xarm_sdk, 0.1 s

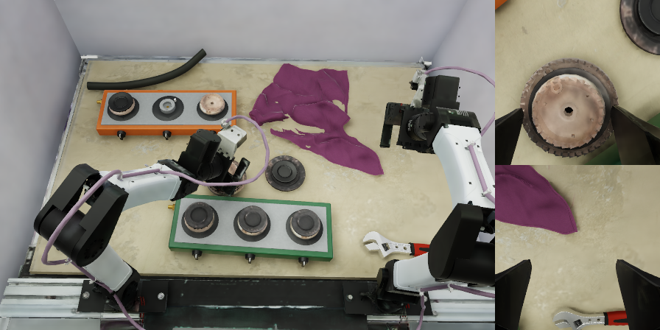R 337 -355 163, 54 -8 -84, -15 -99 0, 87. L 316 80 54, 58 -45 -68, -61 -80 1, 87. Camera -175 32 962, 49 -1 -87, 1 -100 1
right.set_servo_cartesian([336.7, -354.8, 163.3, -179.9, -32.8, -8.9])
right.set_gripper_position(836)
left.set_servo_cartesian([316.3, 80.1, 54.4, 179.5, -47.3, -37.0])
left.set_gripper_position(840)

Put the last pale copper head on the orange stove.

right.set_servo_cartesian([336.7, -354.8, 163.1, -179.9, -32.8, -8.9])
right.set_gripper_position(847)
left.set_servo_cartesian([318.5, 78.9, 57.1, 179.7, -48.0, -37.3])
left.set_gripper_position(850)
